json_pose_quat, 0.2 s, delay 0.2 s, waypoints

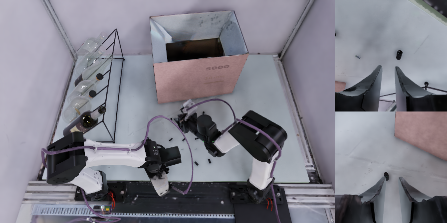R 315 -1 63, 71 67 -21, 68 -73 0, 20. L 124 108 42, 18 3 -98, -50 86 -7, 19. Camera -183 9 954, 51 3 -86, 2 -100 -3
{"right": {"position": [0.315, -0.001, 0.063], "rotation": [0.232, -0.722, -0.286, -0.585], "gripper": 0.020}, "left": {"position": [0.124, 0.108, 0.042], "rotation": [0.091, -0.261, 0.961, -0.009], "gripper": 0.019}}

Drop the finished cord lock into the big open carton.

{"right": {"position": [0.309, 0.003, 0.047], "rotation": [0.232, -0.731, -0.292, -0.572]}, "left": {"position": [0.120, 0.123, 0.030], "rotation": [0.101, -0.242, 0.965, 0.024], "gripper": 0.020}}
